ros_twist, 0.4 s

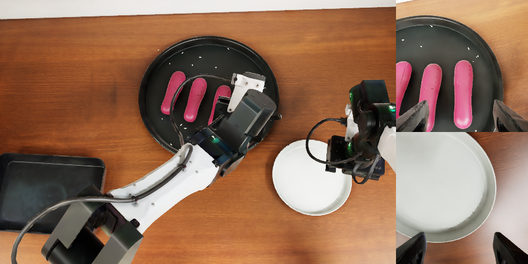R 266 -247 115, -2 1 -100, -20 -98 -1, 56. L 395 -37 161, 74 -19 -65, -26 -97 0, 55. Camera 29 37 925, 37 3 -93, 0 -100 -3

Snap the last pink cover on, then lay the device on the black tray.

finished: true
